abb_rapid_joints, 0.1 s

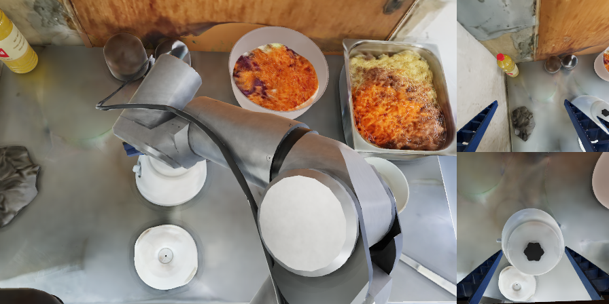R joints 46 -161 -58 -105 66 -52 135, 416 -126 203, 21 6 -98, 27 -96 -1, 101. L joints 24 164 39 -55 -31 -71 -94, 537 219 506, 57 -8 -82, -14 -99 0, 101. Camera 156 -211 873, 35 -5 -94, -1 -100 5
T_ROB_R: MoveAbsJ [46.4,-160.8,-58.3,-104.9,65.7,-51.8,135.1], vmax, fine, tool0;
T_ROB_R: g_MoveTo 101.0;
T_ROB_L: MoveAbsJ [23.7,163.8,39.0,-54.8,-31.3,-70.7,-94.5], vmax, fine, tool0;
T_ROB_L: g_MoveTo 101.0;

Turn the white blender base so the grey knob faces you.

T_ROB_R: MoveAbsJ [46.9,-161.1,-58.0,-104.9,66.0,-51.4,135.2], vmax, fine, tool0;
